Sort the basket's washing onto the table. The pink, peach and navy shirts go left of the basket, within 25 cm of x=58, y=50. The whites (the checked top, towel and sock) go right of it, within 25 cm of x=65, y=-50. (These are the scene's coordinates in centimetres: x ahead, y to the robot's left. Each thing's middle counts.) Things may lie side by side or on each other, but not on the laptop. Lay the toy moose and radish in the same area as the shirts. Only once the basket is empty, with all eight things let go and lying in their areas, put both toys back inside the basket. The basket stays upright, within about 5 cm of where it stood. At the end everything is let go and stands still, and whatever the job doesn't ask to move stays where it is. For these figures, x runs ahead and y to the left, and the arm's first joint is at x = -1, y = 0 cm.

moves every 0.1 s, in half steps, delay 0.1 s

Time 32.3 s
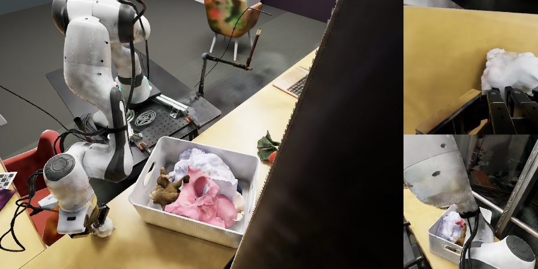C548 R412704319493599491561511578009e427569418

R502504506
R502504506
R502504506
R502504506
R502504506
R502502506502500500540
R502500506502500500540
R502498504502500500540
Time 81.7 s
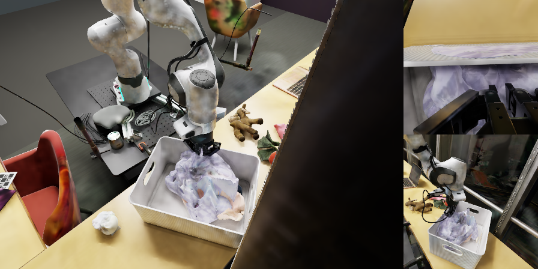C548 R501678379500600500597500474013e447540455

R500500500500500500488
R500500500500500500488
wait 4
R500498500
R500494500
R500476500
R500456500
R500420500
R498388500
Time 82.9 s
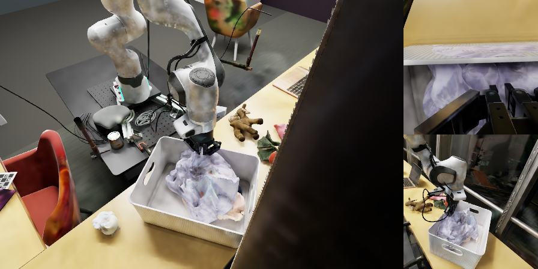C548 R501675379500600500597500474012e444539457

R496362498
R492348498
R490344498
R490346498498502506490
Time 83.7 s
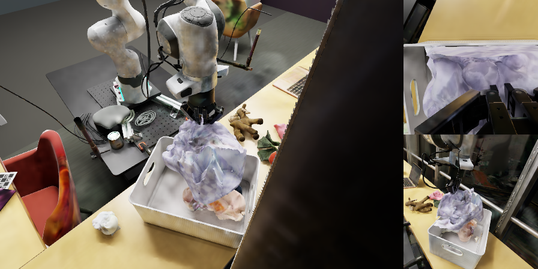C548 R501635380504600502597497476011e430530468

R494472490496506510490
R494490490498506510490
R496498490498506510490
R496498488496506510490
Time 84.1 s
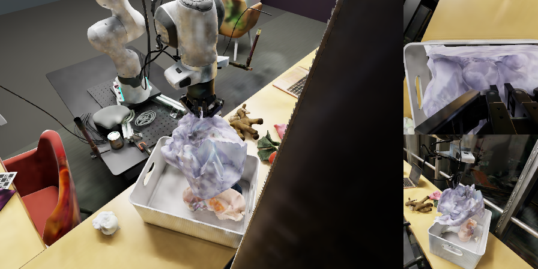C548 R501632381504600502597497476011e428529470

R496498488496506508490
R496498488496506508490
R498498488498504508490
R500498490498504506490
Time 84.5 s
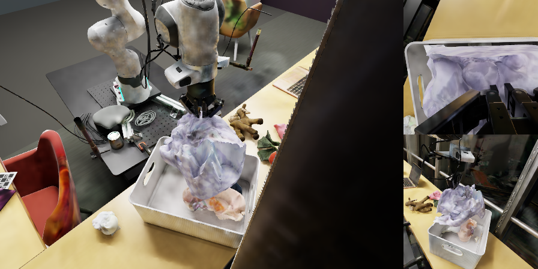C548 R500632380501600501597499475011e428529470

R502502492
R502504494
R502506496
R500504498
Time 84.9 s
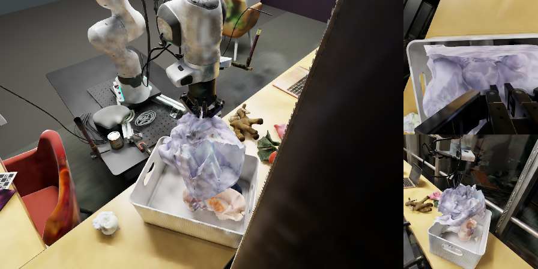C548 R501632379500600500596500474011e429529469

hold
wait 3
R494498498
R490498494
R471496471
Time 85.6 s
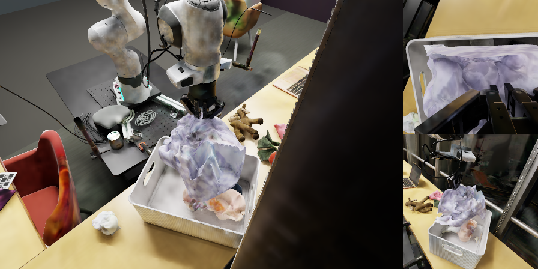C548 R500632379499600500596501473011e430529469

R451496453
R420494422500500498490
R397494397500502500490
R382496378
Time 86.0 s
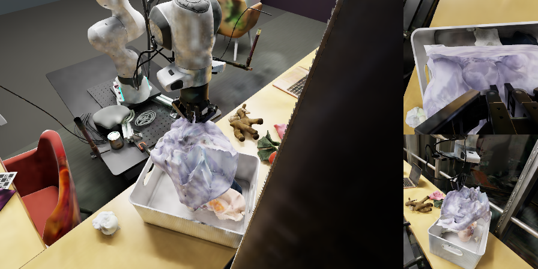C548 R491631370499600499596500471011e429530467

R380496370500502498490
R382498368502502498490
R388500371502502496490
R392500369502502496490
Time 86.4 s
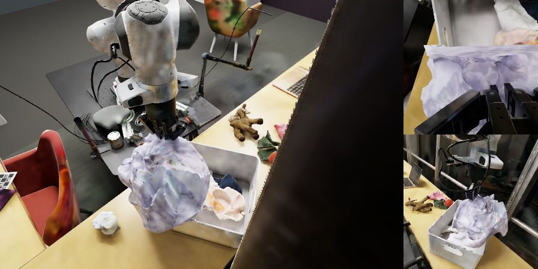C548 R473629354498600498595501468011e429532462

R392502367502502494490
R392504365502502494490
R392508363502502494490
R394522363502502494490
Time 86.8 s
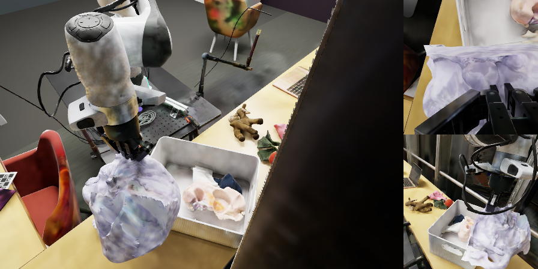C548 R452628333498600498593501463011e430537450

R398536363500502496490
R406566369500502496490
R410590375
R416614381500500494490
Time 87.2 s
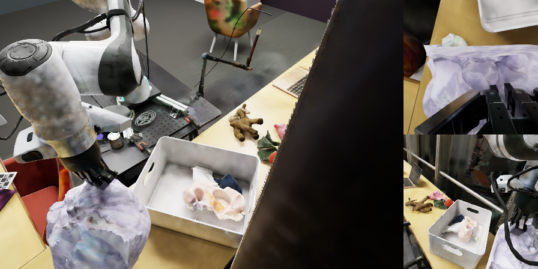C548 R436634317497600498592502460011e431547437

R417628385500500494490
R419636385498500494490
R422638384496500494490
R429638390494498492490
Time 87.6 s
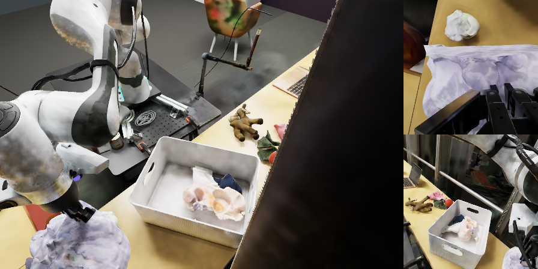C548 R423653304496600500591503458011e429562423

R437636396494498492490
R455622415492496492490
R470608431492496492490
R486580448492496492490
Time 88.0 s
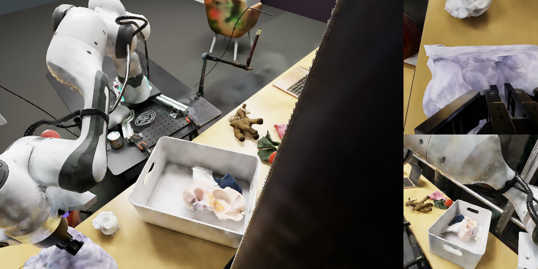C548 R414672295496600501591504458011e425579413

R495554460492498490490
R499528466492498490490
R497512470492498490490
R495502474492500490490
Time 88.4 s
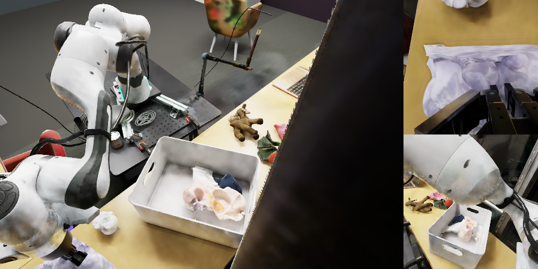C548 R414679293496600501591504459011e423586410

R495500478492500490490
R493502482494500490490
R493504482494500490490
R492504484494500492490
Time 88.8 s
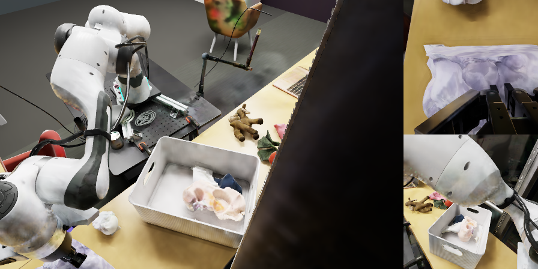C548 R414679292497600500591502459011e422587410

R492504488496500494490
R498504492
R502506496
R506506498
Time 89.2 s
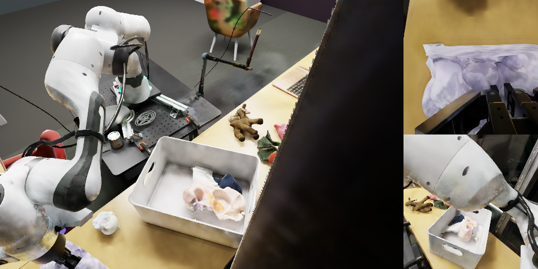C548 R413679290500600498591499459010e421588409

R504504500
R504504502
R502504502
R502504504
R502504504
R500502504
R500502504
R500502504
R500502504
R498502504
